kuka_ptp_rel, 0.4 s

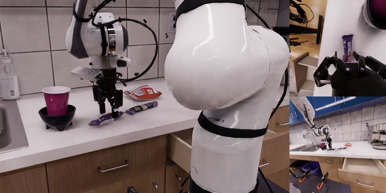R joints 18 24 -18 -121 10 142 64, 572 3 220, -3 -2 -100, 95 31 -3, 67. Camera -309 310 568, 85 -44 -29, -46 -89 0

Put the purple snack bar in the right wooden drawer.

PTP_REL {A1 0.10, A2 0.05, A3 -0.15, A4 0.00, A5 0.10, A6 -0.05, A7 -0.02}
GRIP(63.6)
